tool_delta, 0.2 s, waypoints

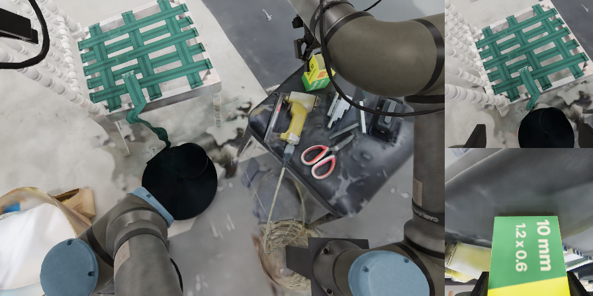R 298 693 508, 17 64 -75, 98 0 22, 72. L -353 327 307, 1 88 48, 100 1 -4, 88. Camera 759, -2 95 33, 100 2 0

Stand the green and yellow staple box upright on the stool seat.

R501501501500499500515
